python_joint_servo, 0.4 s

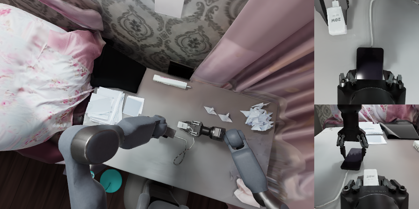R joints -18 52 -34 73 30 1 -54, 479 -3 44, 1 85 -52, 100 0 1, 37. L joints -49 -73 124 -97 -69 21 21, 418 124 9, -1 -7 -100, -99 12 0, 70. Camera 398 140 1021, 17 5 -99, 27 -96 0
right.servo_j([-0.308, 0.903, -0.585, 1.266, 0.528, 0.019, -0.946])
right.gripper.move(0.037)
left.servo_j([-0.862, -1.276, 2.165, -1.690, -1.213, 0.367, 0.368])
left.gripper.move(0.070)

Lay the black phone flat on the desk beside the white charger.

right.servo_j([-0.268, 0.986, -0.603, 1.178, 0.508, 0.014, -0.966])
right.gripper.move(0.000)
left.gripper.move(0.029)
